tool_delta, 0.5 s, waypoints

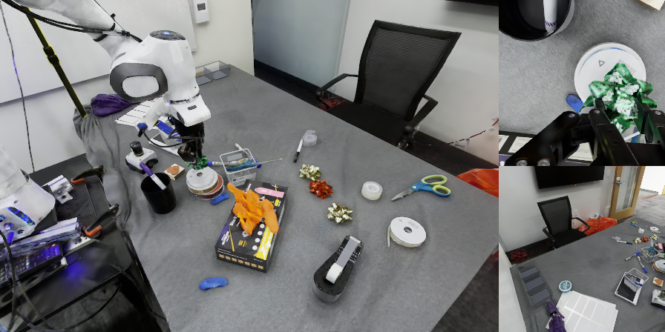R -181 488 586, -1 100 2, 20 -1 98, 32. Camera 616, -4 66 75, 100 5 0

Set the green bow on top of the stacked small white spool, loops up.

R499506512502499499468
